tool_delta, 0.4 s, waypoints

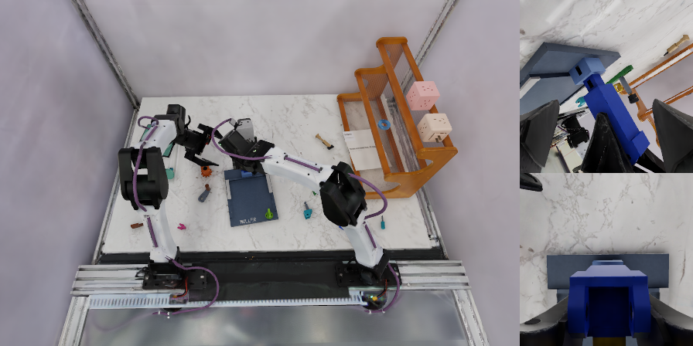R -61 845 542, -12 70 70, 99 0 17, 38. L -157 857 582, 61 78 17, 40 -48 78, 86. Camera 953, -1 87 50, 100 1 0

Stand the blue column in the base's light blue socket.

R491500510500500499462 L500500500500500500501
